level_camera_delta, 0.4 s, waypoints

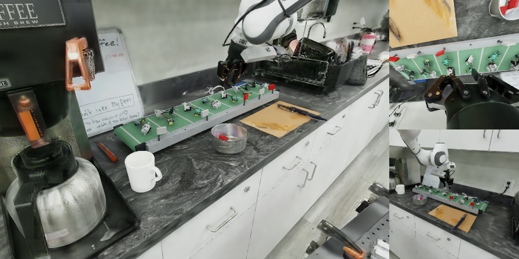R 130 277 859, -19 95 26, -83 -1 -55, 55. Camera 425, 0 49 87, 100 1 0

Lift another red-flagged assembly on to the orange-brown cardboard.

R499528587514506507499
